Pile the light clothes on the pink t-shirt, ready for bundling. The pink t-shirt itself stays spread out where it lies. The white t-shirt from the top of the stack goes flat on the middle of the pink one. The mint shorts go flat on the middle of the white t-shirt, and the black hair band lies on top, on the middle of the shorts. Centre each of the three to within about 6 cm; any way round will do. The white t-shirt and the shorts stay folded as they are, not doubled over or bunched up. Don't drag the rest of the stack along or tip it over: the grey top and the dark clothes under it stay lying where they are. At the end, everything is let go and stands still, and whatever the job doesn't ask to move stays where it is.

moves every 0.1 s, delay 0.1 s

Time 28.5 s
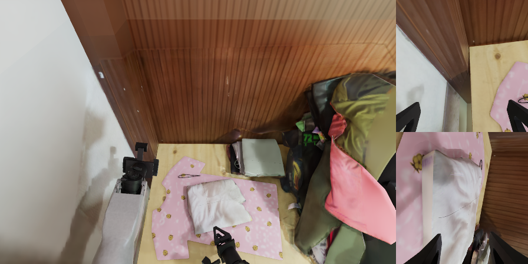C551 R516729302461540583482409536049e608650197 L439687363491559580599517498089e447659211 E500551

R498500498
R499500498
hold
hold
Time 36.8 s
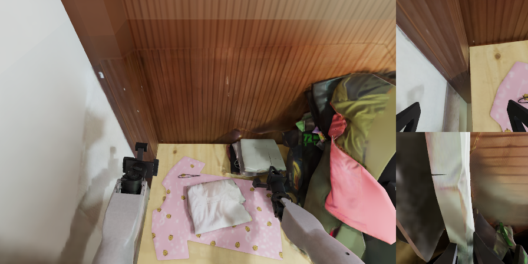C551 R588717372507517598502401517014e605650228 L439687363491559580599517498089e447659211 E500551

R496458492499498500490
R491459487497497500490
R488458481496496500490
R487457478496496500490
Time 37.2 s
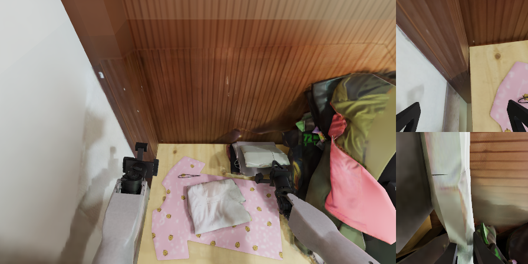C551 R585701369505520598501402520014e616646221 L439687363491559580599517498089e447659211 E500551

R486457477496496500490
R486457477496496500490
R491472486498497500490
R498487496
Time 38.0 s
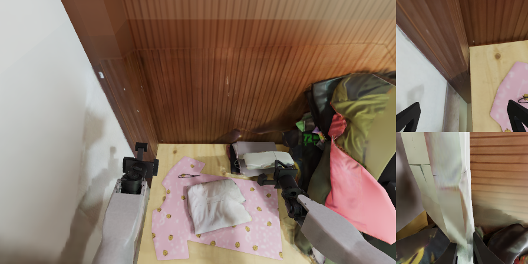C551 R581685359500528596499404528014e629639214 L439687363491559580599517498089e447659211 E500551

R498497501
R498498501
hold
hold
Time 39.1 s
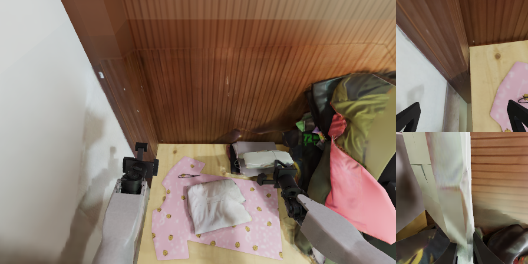C551 R580685359500527596499404527014e629639214 L439687363491559580599517498089e447659211 E500551

R464506484499496500490
R462507483499496501490
R466507484499497500490
R468506484499497500490
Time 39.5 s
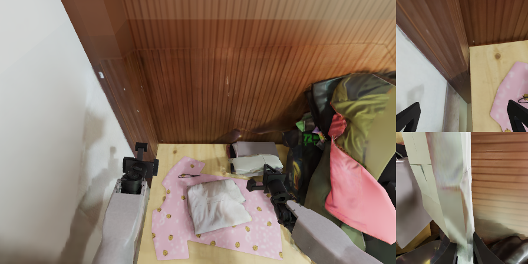C551 R567687354495528596498404528014e626641213 L439687363491559580599517498089e447659211 E500551

R467506484498496500490
R465506484498496500490
R467505485499497500490
R466505484499497500490
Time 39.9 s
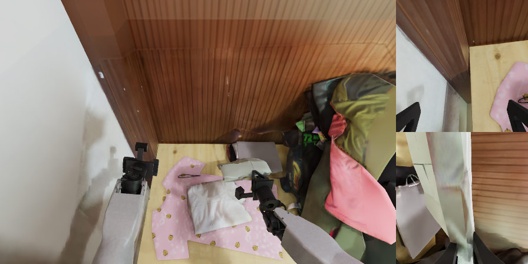C551 R554689348490530595496405530014e623643213 L439687363491559580599517498089e447659211 E500551

R465505484499496500490
R466504485499496500490
R467506485499496500490
R467507485499496500490
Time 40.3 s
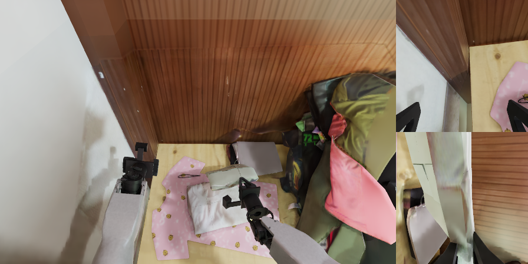C551 R541692342485532594494405531014e618646212 L439687363491559580599517498089e447659211 E500551

R472508487500497500490
R482517485499498500490e486507490
R488526481497499500490
R493524482497500500490
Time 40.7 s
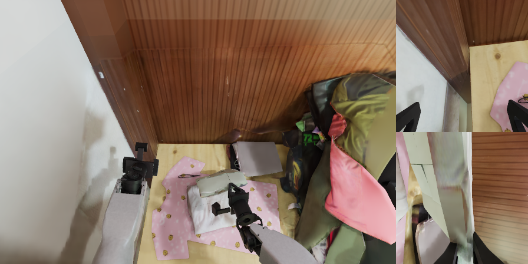C551 R531695337481532593493405531014e614648211 L439687363491559580599517498089e447659211 E500551

R497529480496500499490
R502533481497500499490
R504534481497500499490
R504536478496500499490
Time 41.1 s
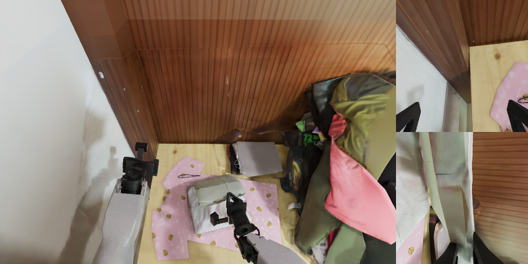C551 R530705331481535592493406534014e611650207 L439687363491559580599517498089e447659211 E500551

R504537476496500499490
R503533477496499500490
R503533476496499500490
R503530478497499499490
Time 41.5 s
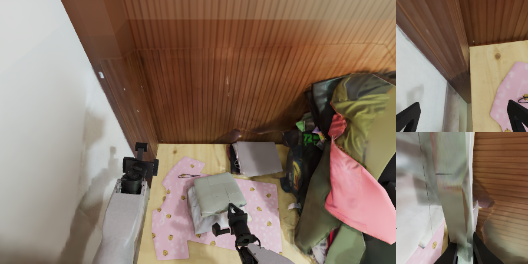C551 R532717324482538591492408537014e610650203 L439687363491559580599517498089e447659211 E500551

R503528479497500499490
R500519484
R500516486
R501515488498500500490
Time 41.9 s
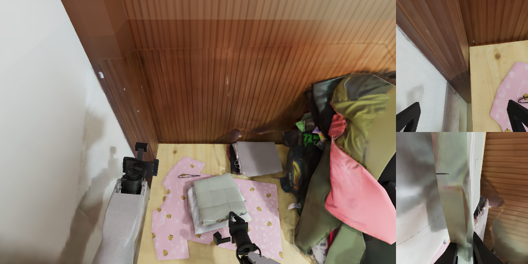C551 R534725319482540590491408539014e608650200 L439687363491559580599517498089e447659211 E500551

R501516488
R500515488497499500490
R500514488497499500490
R501512489
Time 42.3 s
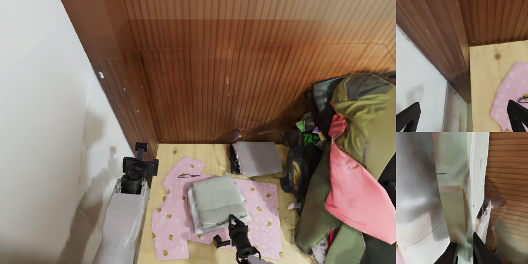C551 R534728317482540590491408539014e607651199 L439687363491559580599517498089e447659211 E500551

R501513489
R500513488
R501514488497500500490
R500512490497500500490
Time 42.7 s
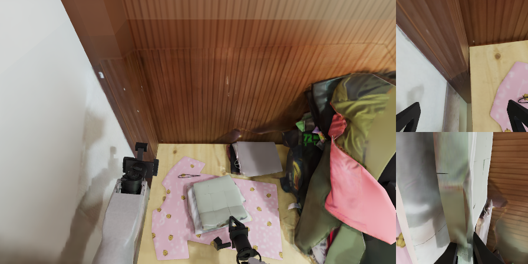C551 R534729315482539590491408538014e607651198 L439687363491559580599517498089e447659211 E500551

R500510491497500500490
R500509492497500499490
R501509492497500499490
R501509492497500500490
R500508492497499500490
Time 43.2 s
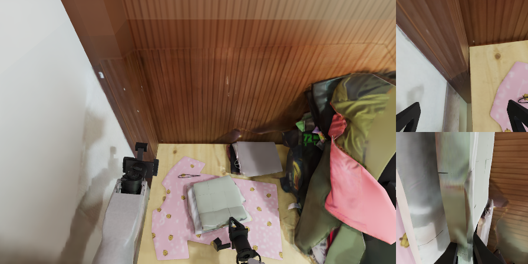C551 R534730315482540590492408539014e607651198 L439687363491559580599517498089e447659211 E500551

R500507493
R501506495
R500505496
R500504497
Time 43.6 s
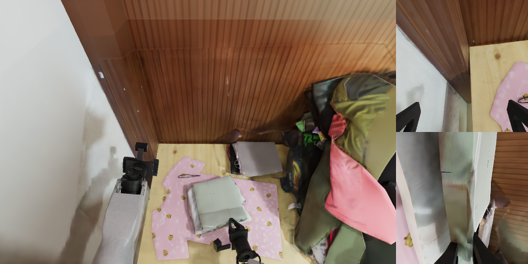C551 R534731314482541590492409540013e606651198 L439687363491559580599517498089e447659211 E500551

R500503497
R500503498
R499502498
R499502498
R500501498
hold
R500501499499500500527
R499501500499500500527
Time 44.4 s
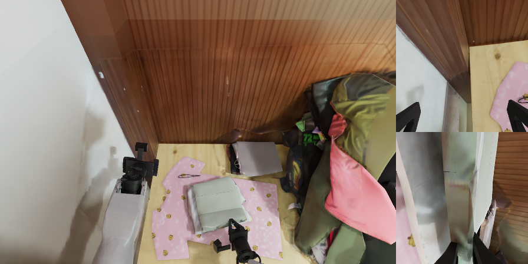C551 R534732313481542589491409541015e606651197 L439687363491559580599517498089e447659211 E500551

R499498501501500500523
R501490508504501500506
R503492509503501500500
R502494508
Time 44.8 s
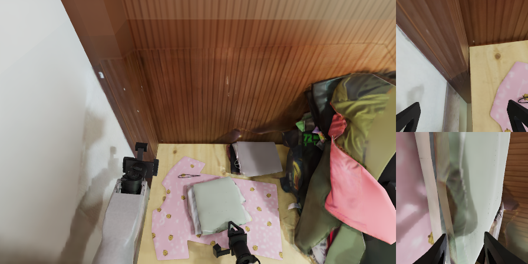C551 R533735310481545587491411544039e606651197 L439687363491559580599517498089e447659211 E500551

R501495505
R501493498
R503491491
R505494478
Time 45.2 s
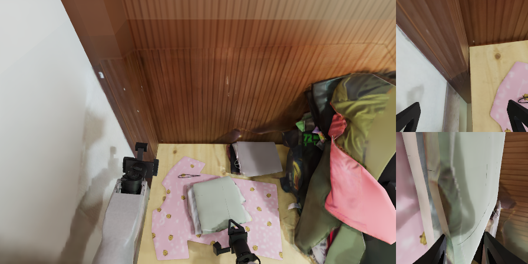C551 R533732311481543588492410542039e607650196 L439687363491559580599517498089e447659211 E500551

R511501465
R522493467
R532481475
R541469487
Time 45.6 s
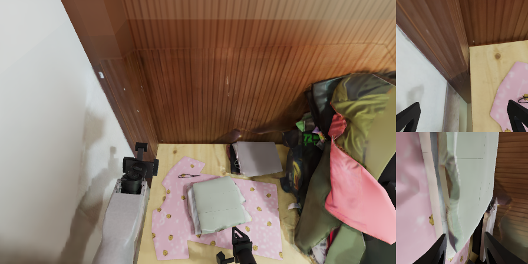C551 R537728302481542588492409542039e613646190 L439687363491559580599517498089e447659211 E500551

R547466492
R530480493
R511495493
R499506493
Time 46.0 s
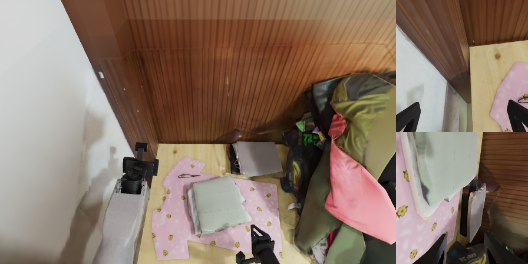C551 R552716301481541589490409540039e628637187 L439687363491559580599517498089e447659211 E500551

R495504494
R498503495
R499503496
R499502497
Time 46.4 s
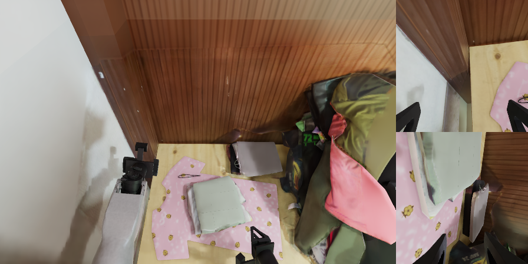C551 R551717300482542589491409541039e627637186 L439687363491559580599517498089e447659211 E500551

R499502498
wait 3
L501501501e500500501
L505504503499502500500e500500503
L513509507498504500500e501500508
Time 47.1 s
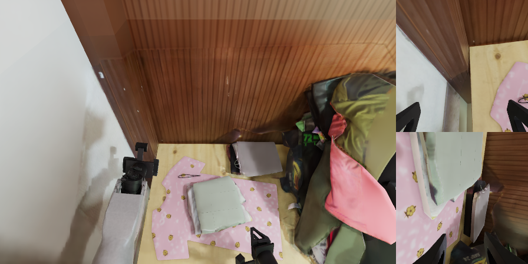C551 R551718299481542589491409541039e627637186 L439687363491559580599517498089e447659211 E500551

L520513512498506499500e502500513
L525518515497507499500e503500517
L529520517497509500500e504499521
L534522520496511500500e504499525
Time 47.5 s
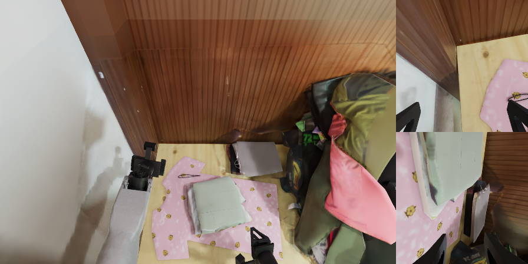C551 R551718299481542589491409541039e627637186 L447693367499562578598516489089e448658216 E500551

L539524520495512500500e505498528
L542526520495512500500e506497531
L543527520494513501500e507496532
L544529518493515501500e507495534
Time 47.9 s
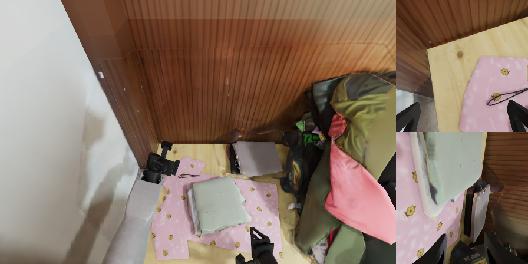C551 R551718299481542589491409541039e627637186 L463703374511568573594515471089e449657226 E500551

L543528516493515501500e507493536
L540526514493515502500e507492536
L537527511492515503500e507491536
L534527509492515504500e507489536
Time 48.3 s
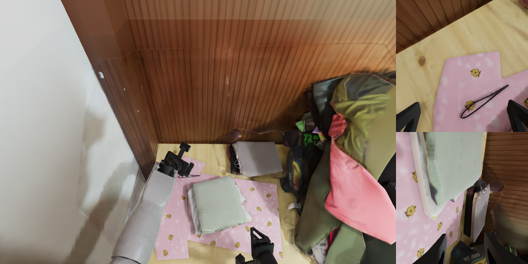C551 R551718299481542589491409541039e627637186 L481716378524576561585513450089e452655239 E500551

L529525507492515504500e507488536
L523523505491515505500e506487535
L517522503491514506500e506486534
L512519502491513506500e506485532
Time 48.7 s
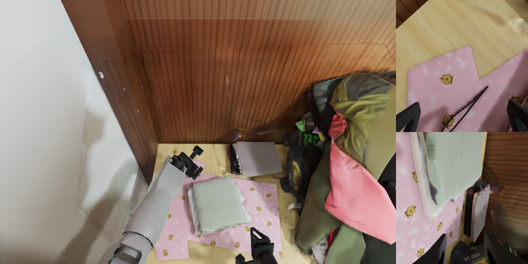C551 R551718299481542589491409541039e627637186 L492727379531584544571510431089e454651252 E500551

L507516501491512506500e506485530
L502514500492510506500e505486528
L498512500493509506500e504486525
L495510499493508506500e504487523
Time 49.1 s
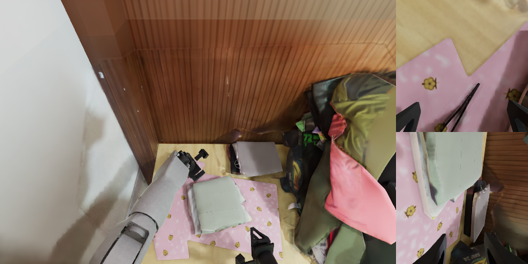C551 R551718299481542589491409541039e627637186 L495735377529591528558506419089e456645263 E500551

L493508499493507505500e505487520
L494505499494506504500e504489517
L495503500495505504500e503491514
L496502500497504503500e503493510
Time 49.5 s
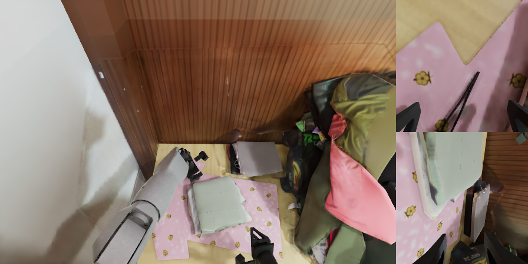C551 R551718299481542589491409541039e627637186 L492739376524596517550502414089e457641270 E500551

L497500501e502496506
Le501499502
L502500499
hold
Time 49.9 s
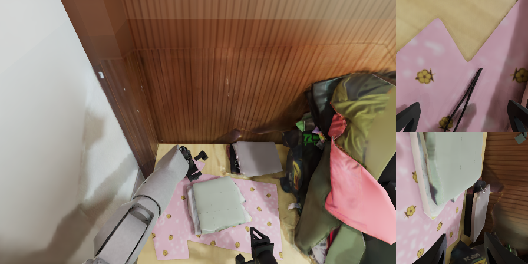C551 R551718299481542589491409541039e627637186 L491739377523596515548502412089e458640272 E500551

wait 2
L501501499499500500460
L501500500499500500460
L501500500500500500460
L501499501500500500473
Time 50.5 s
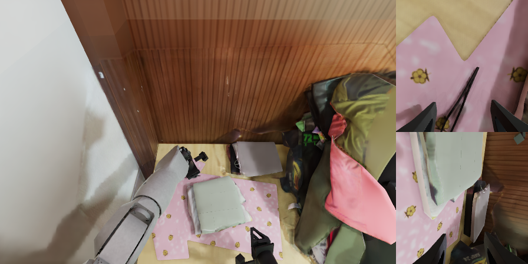C551 R551718299481542589491409541039e627637186 L491740376523596513548501412048e458640272 E500551

L500500500500500500489
hold
hold
hold
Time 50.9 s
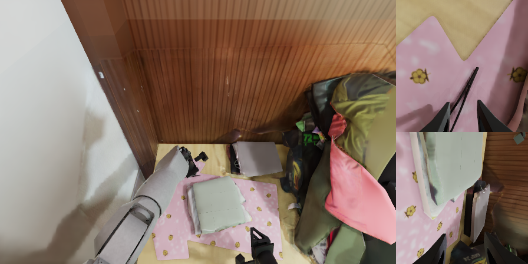C551 R551718299481542589491409541039e627637186 L491740375523596513548501412028e458639272 E500551

hold
L501507500500502501500
L502512500499503501500
L503513500499503501500
L505509501499503501500
L504507501
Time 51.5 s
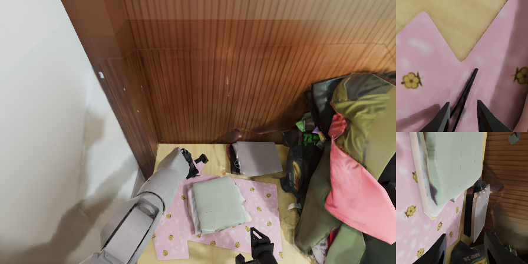C551 R551718299481542589491409541039e627637186 L491744375522597512544500410028e462637275 E500551

L503503502
L502503502
L500506500
L500507500
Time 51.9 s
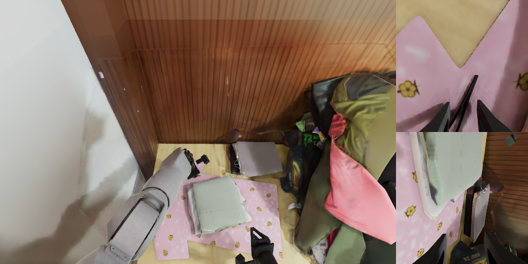C551 R551718299481542589491409541039e627637186 L492746375522597511543501410028e465634278 E500551

L501505500
L502502501
L501501502501501500472
L501501499500501500472
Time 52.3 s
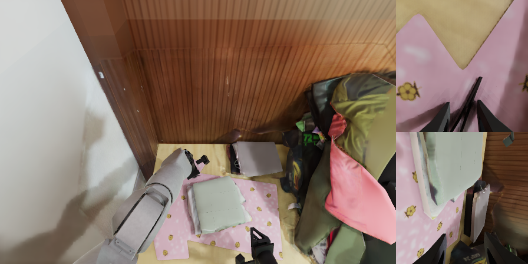C551 R551718299481542589491409541039e627637186 L492747376522597512543501410021e468632281 E500551

L500501499500500500486
L500501499500500500495
L499501499500500500495
L499501499500500500495
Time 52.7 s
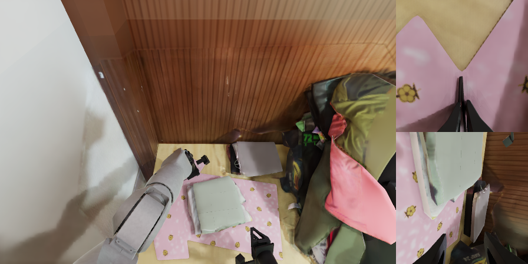C551 R551718299481542589491409541039e627637186 L493747376522597512542502409006e467632280 E500551

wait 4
L500491500
L500482499
L497470498
L490464498
L489475500
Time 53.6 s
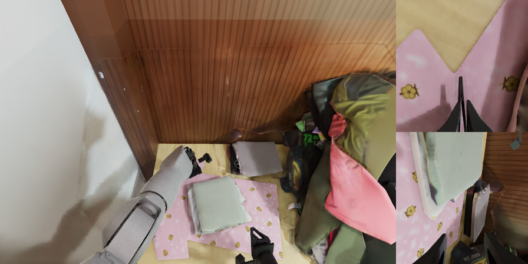C551 R551718299481542589491409541039e627637186 L495739375523597510542500409006e461638274 E500551

L492491502
L495499503
L501498502
L501498502
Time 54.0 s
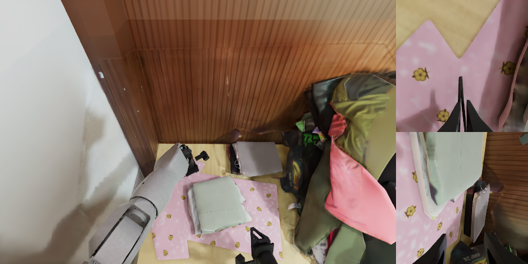C551 R551718299481542589491409541039e627637186 L492735375522597511542501409006e454641269 E500551

L501498502
L501498502
L501499501
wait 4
L512485488505501499495
L523471475510503499495
L533466461513505498495e471530440
L530472451512506499495e473528437
L526482451509507499495e480521448
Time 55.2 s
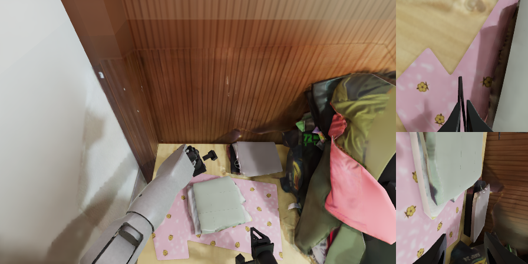C551 R551718299481542589491409541039e627637186 L502724370525594522539512409006e450647259 E500551

L523491454504507500495e487514461
L520497463501506500495
L519499471500506500495
L518501471500506501495
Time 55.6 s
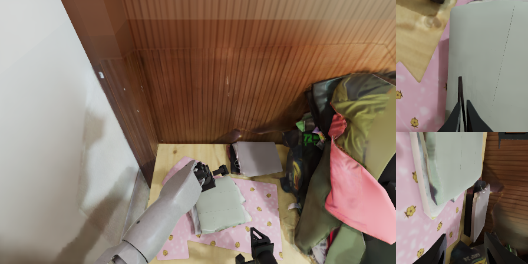C551 R551718299481542589491409541039e627637186 L513721352527593525530516406006e445652245 E500551

L517502470500506501495
L509502481500504500495
L510505479499504500495
L511505479499505501495e505505486
